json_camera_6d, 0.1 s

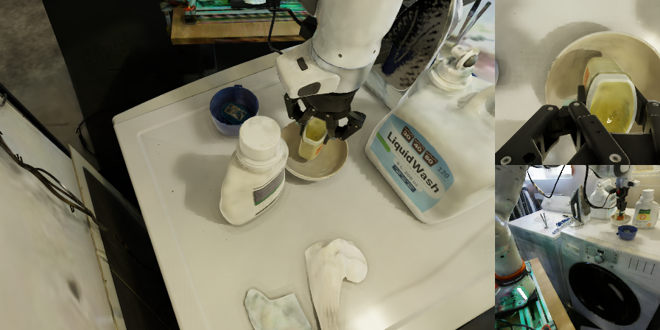R 130 -59 609, 1 45 89, 88 41 -22, 42. Camera 595, -1 -46 -89
{"arm": {"position": [0.130, -0.059, 0.609], "rotation": [0.467, -0.790, 0.397, 0.884, 0.414, -0.217], "gripper": 0.042}}

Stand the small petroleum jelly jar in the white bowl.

{"arm": {"position": [0.131, -0.047, 0.616], "rotation": [0.485, -0.778, 0.400, 0.874, 0.426, -0.232], "gripper": 0.002}}
